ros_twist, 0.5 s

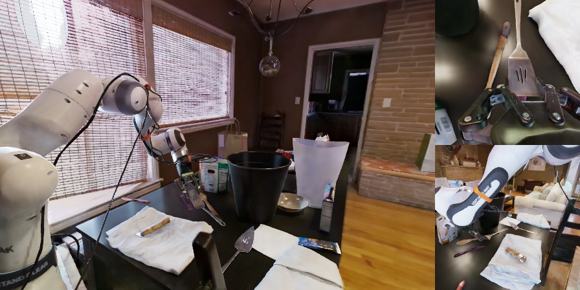R 618 159 70, -4 -53 -85, -99 14 -4, 55. Camera 12 -601 533, 70 68 -22, 70 -71 1

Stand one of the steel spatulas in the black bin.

twist: {linear: {x: 0.085, y: -0.018, z: 0.270}, angular: {x: -0.30, y: -0.61, z: -0.41}}
gripper: {position: 0.015}
